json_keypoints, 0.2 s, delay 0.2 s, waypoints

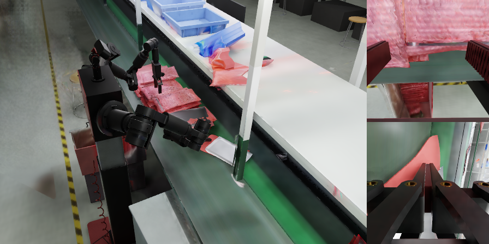R 565 -26 18, 86 22 -45, 44 11 89, 0. L 381 452 176, 2 -3 -100, -2 -100 3, 86. Camera -217 -1515 1303, 31 77 -56, 93 -37 0
{"right": {"points": [461.7, -52.5, 73.0, 561.0, -27.4, 9.6, 569.8, -25.2, 27.4]}, "left": {"points": [379.5, 455.0, 296.3, 380.5, 399.1, 177.7, 382.2, 504.6, 175.0]}}

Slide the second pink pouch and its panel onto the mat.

{"right": {"points": [438.1, -52.5, 68.3, 535.9, -22.9, 4.6, 544.7, -20.3, 22.4]}, "left": {"points": [379.7, 455.5, 296.6, 380.8, 399.8, 177.9, 382.4, 505.3, 175.3]}}
